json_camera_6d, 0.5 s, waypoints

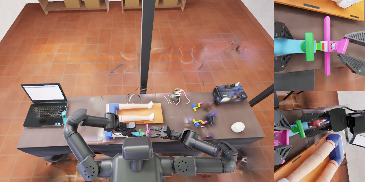R 106 346 1259, -83 6 56, 30 -79 53, 35. L -13 387 1313, 50 44 74, 5 84 -54, 30. Camera 1339, 0 -54 -84
{"right": {"position": [0.106, 0.346, 1.259], "rotation": [-0.475, -0.606, -0.638, 0.297, -0.793, 0.531], "gripper": 0.035}, "left": {"position": [-0.013, 0.387, 1.313], "rotation": [0.863, -0.311, -0.398, 0.054, 0.840, -0.540], "gripper": 0.030}}

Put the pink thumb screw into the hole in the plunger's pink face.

{"right": {"position": [0.107, 0.348, 1.263], "rotation": [-0.468, -0.607, -0.642, 0.297, -0.793, 0.533], "gripper": 0.024}, "left": {"position": [-0.013, 0.387, 1.313], "rotation": [0.863, -0.312, -0.398, 0.056, 0.841, -0.539], "gripper": 0.019}}
